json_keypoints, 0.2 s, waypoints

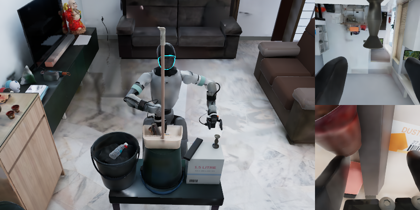R 248 -71 778, 18 5 -98, -15 99 2, 62. L 260 294 793, 97 -13 -19, 13 99 -1, 67. Camera 1514 -216 1900, -81 8 -58, 10 99 0
{"right": {"points": [226.7, -76.3, 896.0, 254.6, -110.9, 777.2, 242.0, -30.3, 778.9]}, "left": {"points": [142.9, 310.0, 816.1, 265.4, 336.8, 792.9, 253.8, 251.0, 794.0]}}

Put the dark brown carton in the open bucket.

{"right": {"points": [227.0, -77.5, 890.0, 251.5, -92.6, 771.8, 245.6, -52.9, 772.3]}, "left": {"points": [142.7, 310.0, 816.1, 265.3, 336.8, 792.7, 253.6, 250.8, 793.8]}}
